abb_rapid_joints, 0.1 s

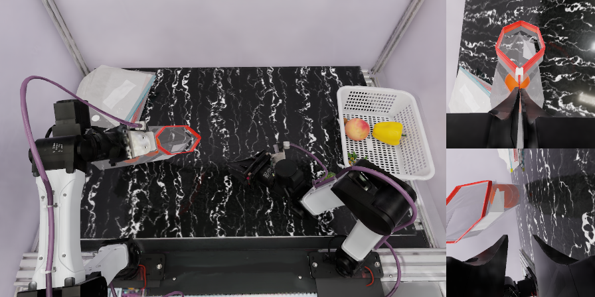R joints 43 98 23 61 -3 85, 270 8 101, 67 70 -24, -11 -22 -97, 29. L joints 6 60 76 -71 44 82, 238 240 289, 48 -65 -59, -85 -19 -48, 2. Camera -166 45 941, 51 -1 -86, -1 -100 0
T_ROB_R: MoveAbsJ [42.9,97.6,22.8,60.9,-3.1,85.3], vmax, fine, tool0;
T_ROB_R: g_MoveTo 28.9;
T_ROB_L: MoveAbsJ [5.9,60.4,75.9,-71.4,44.3,82.3], vmax, fine, tool0;
T_ROB_L: g_MoveTo 2.1;

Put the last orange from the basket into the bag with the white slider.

T_ROB_R: MoveAbsJ [44.0,99.4,22.2,65.4,1.9,90.3], vmax, fine, tool0;
T_ROB_R: g_MoveTo 28.2;
T_ROB_L: MoveAbsJ [-5.2,54.4,60.1,-43.7,39.2,69.8], vmax, fine, tool0;
T_ROB_L: g_MoveTo 0.0;
